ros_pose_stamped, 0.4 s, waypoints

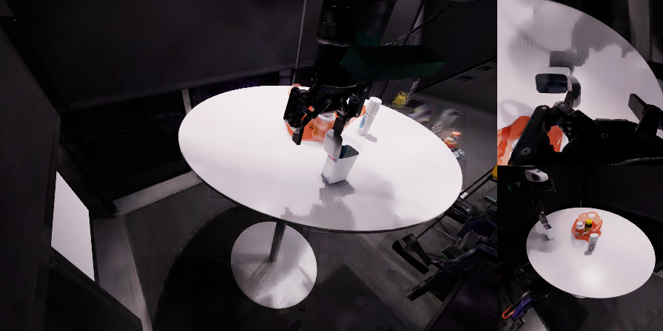R 507 215 128, 3 -1 -100, 23 97 0, 88. Camera 294 520 332, 65 -44 -62, -54 -84 3
pose: {position: {x: 0.5066, y: 0.2152, z: 0.1279}, orientation: {x: 0.114, y: 0.993, z: -0.002, w: 0.013}}
gripper: {position: 0.0878}

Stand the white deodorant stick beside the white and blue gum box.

pose: {position: {x: 0.5110, y: 0.2263, z: 0.1679}, orientation: {x: 0.123, y: 0.992, z: -0.002, w: 0.000}}
